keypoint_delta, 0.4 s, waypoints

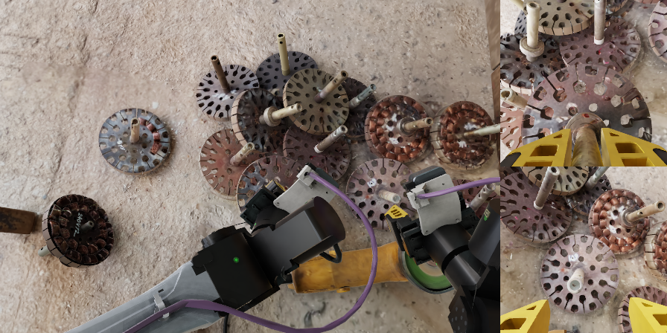R 255 602 132, -9 69 72, 90 -24 35, 50. L 55 621 149, 22 73 65, 77 29 -57, 16. Camera 788, 0 95 31, 100 0 0

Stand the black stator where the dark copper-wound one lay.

L445493458475501505499509487
